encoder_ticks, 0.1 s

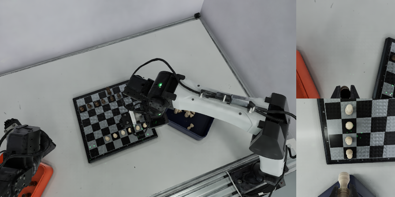R joints 44 122 109 -71 -6 -43, 303 -87 121, 0 14 -99, 100 -5 0, 15. L joints -27 89 60 -30 -22 -43, 364 285 133, 59 13 -80, 32 -94 9, 12. Camera 127 -12 771, 36 -14 -92, -36 -93 0
2544,3434,3283,1244,1983,1558,15,1735,3065,2730,1704,1793,1558,12

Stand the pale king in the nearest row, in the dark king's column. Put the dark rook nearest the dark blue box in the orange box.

2572,3480,3364,1213,1997,1609,0,1789,3000,2667,1659,1769,1523,0
